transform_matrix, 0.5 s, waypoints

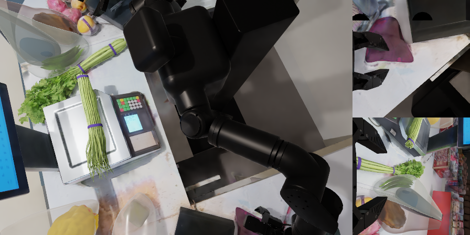R 266 -444 261, 74 34 -58, 40 -92 -3, 108. L -144 659 44, 0 0 -100, -69 -73 0, 52. Camera 118 331 1054, -8 -22 -97, -94 34 0
right matrix: 0.541 0.398 0.741 0.266 0.204 -0.917 0.343 -0.444 0.816 -0.035 -0.577 0.261; gripper: 0.108
left matrix: 0.726 -0.687 0.000 -0.144 -0.687 -0.726 0.001 0.659 -0.001 -0.001 -1.000 0.044; gripper: 0.052

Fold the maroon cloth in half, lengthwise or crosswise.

left matrix: 0.726 -0.687 0.000 -0.143 -0.687 -0.726 0.003 0.657 -0.002 -0.002 -1.000 0.021; gripper: 0.034
